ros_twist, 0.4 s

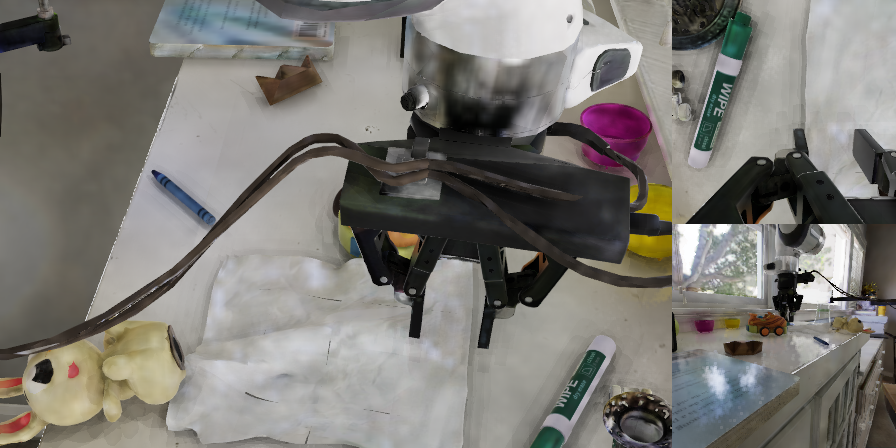R 515 -164 37, -2 2 -100, -91 41 2, 40. Camera 333 -595 487, 19 76 -62, 97 -24 0

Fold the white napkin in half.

twist: {linear: {x: 0.001, y: -0.001, z: 0.000}, angular: {x: 0.01, y: 0.01, z: 0.00}}
gripper: {position: 0.040}
